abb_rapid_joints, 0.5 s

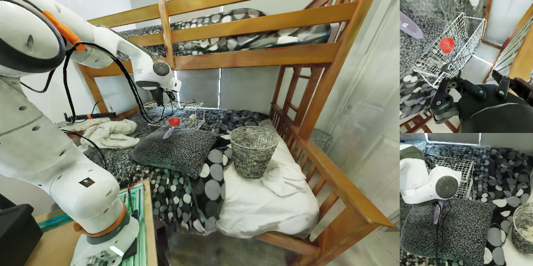R joints 39 -11 15 -124 81 156 -23, 377 551 476, 17 88 -45, -29 48 83, 89. Camera 235 -351 620, 33 81 -48, 91 -40 -5
MoveAbsJ [38.5,-10.8,14.6,-123.8,80.5,156.3,-22.6], vmax, fine, tool0;
g_MoveTo 88.6;

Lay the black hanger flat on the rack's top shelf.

MoveAbsJ [37.4,-9.6,15.4,-122.3,79.0,155.9,-21.2], vmax, fine, tool0;
